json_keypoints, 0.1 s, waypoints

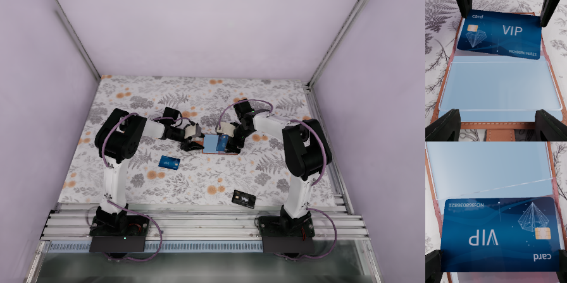R 350 -101 32, 9 38 -92, 98 -20 1, 84. L 361 18 15, -2 -89 -46, -100 2 0, 58. Camera -110 4 850, 49 -4 -87, 0 -100 4
{"right": {"points": [339.7, -146.6, 142.2, 299.0, -90.4, 31.3, 401.2, -111.2, 32.3]}, "left": {"points": [363.5, 124.2, 70.5, 322.4, 18.6, 14.9, 400.5, 17.1, 14.9]}}

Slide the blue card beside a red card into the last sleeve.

{"right": {"points": [339.7, -146.6, 138.2, 300.8, -91.2, 27.4, 397.8, -111.2, 27.6]}, "left": {"points": [362.6, 123.5, 69.2, 321.5, 18.6, 12.5, 399.4, 17.5, 11.6]}}
